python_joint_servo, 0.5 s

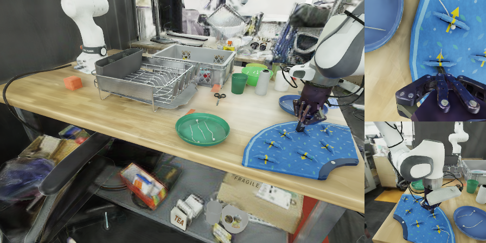R joints -19 31 7 -130 -3 160 -85, 515 -99 24, 0 2 -100, -96 27 1, 1. Camera 179 524 414, 75 -38 -54, -44 -90 2
arm.servo_j([-0.325, 0.544, 0.118, -2.265, -0.050, 2.800, -1.489])
arm.gripper.move(0.001)

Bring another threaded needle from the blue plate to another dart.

arm.servo_j([-0.335, 0.538, 0.128, -2.268, -0.048, 2.800, -1.490])
arm.gripper.move(0.000)
